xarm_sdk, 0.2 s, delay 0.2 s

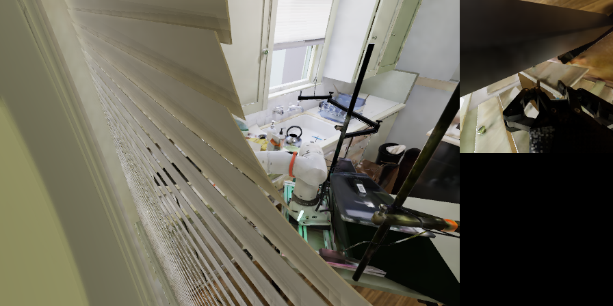R 108 -46 -382, -40 -71 -58, 51 35 -79, 49. Camera 178 866 938, 20 -81 -56, -97 -24 0
arm.set_servo_cartesian([108.4, -46.0, -381.7, -126.3, 12.9, 141.4])
arm.set_gripper_position(477)

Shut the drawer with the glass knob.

arm.set_servo_cartesian([146.4, -79.2, -393.4, -125.4, 15.5, 144.8])
arm.set_gripper_position(479)
